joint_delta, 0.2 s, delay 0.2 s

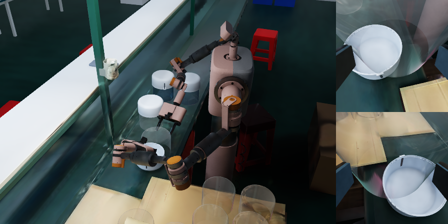R joints -39 87 11 -104 29 53 28, 341 148 216, 30 78 -54, 93 -36 0, 78. L joints 5 34 18 -83 34 -72 -76, 402 308 214, -28 -74 -61, -93 36 0, 78. Camera 108 1615 1360, 12 -82 -56, -99 -14 0

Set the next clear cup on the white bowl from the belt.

R516476507502528487489500 L507543500542472490509499
